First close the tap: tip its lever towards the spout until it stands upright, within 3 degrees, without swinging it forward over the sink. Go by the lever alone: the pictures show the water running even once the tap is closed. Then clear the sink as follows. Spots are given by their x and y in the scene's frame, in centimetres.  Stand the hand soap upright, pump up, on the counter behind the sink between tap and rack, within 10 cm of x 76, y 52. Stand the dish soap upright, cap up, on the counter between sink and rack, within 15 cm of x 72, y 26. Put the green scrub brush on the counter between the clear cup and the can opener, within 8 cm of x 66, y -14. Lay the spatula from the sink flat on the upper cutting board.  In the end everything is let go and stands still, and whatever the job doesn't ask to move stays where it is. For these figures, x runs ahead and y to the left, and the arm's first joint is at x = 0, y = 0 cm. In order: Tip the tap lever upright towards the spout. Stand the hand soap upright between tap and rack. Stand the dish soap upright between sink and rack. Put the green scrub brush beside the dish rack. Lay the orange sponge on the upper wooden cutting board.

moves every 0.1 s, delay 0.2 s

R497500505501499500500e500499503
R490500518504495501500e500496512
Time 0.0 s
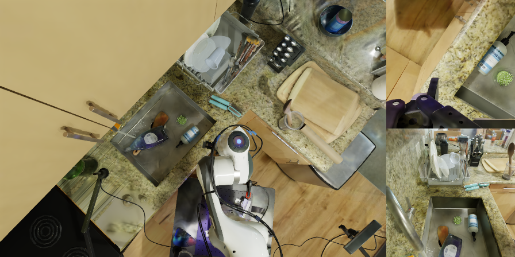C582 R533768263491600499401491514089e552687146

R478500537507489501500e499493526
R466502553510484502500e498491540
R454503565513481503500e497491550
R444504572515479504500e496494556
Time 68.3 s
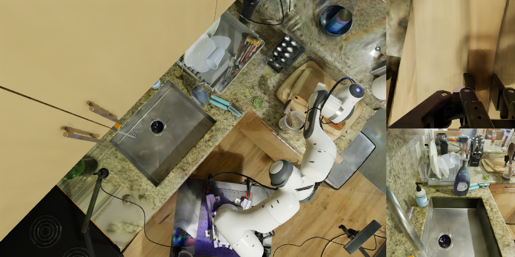C582 R680828326500600500551500586027e609747229

R497477496500500500508
R494455493
R485443482
R480451475
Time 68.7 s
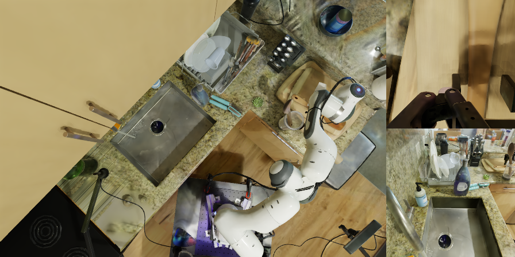C582 R679823326500600500551500586048e609744227

R486480483
R496496495
R500507503
R501504502
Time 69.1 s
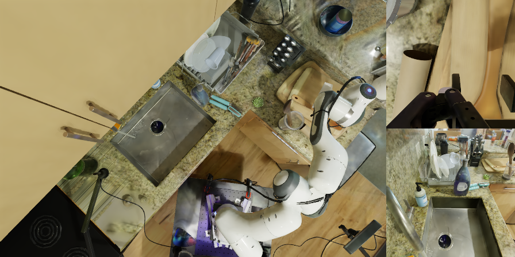C582 R674806319500600500550500586048e606725220

R501497500
R500498499
hold
hold
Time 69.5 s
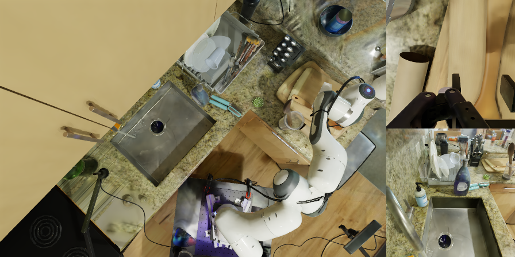C582 R674807319500600500551500586048e607726220

hold
hold
hold
hold
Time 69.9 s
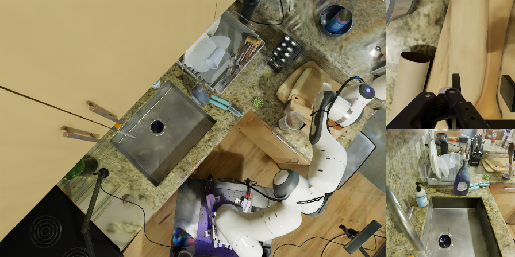C582 R674808319500600500551500586048e607726220

hold
hold
hold
hold
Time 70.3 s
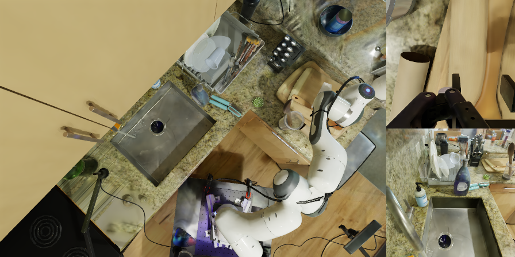C582 R674808319500600500551500586048e607726220

hold
hold
hold
hold
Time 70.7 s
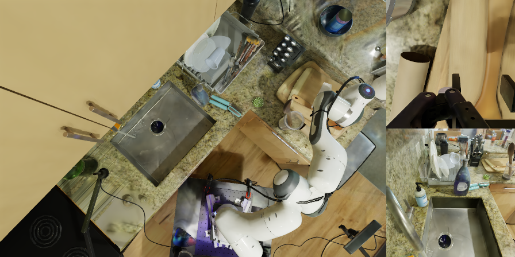C582 R674808319500600500551500586048e607726220

hold
hold
hold
hold
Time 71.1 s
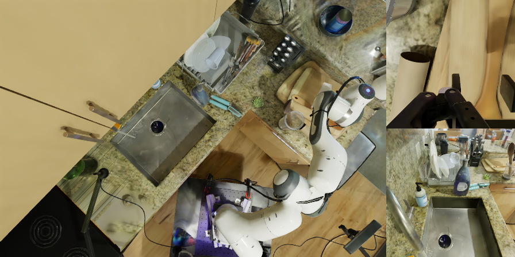C582 R674808319500600500551500586048e607726220

done
